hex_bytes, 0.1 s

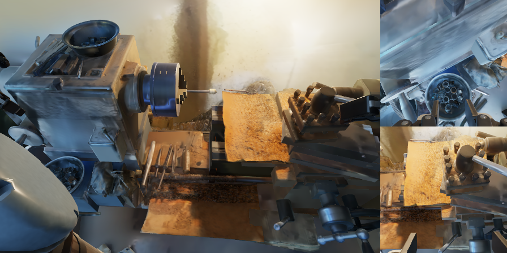R 327 323 276, 4 87 50, 100 0 -9, 88. L -514 455 445, 5 96 26, 85 9 -52, 35. Camera 758, -1 77 63, 100 2 0

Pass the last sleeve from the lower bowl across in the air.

80080080080080080000076C7FE9517D67DB886981
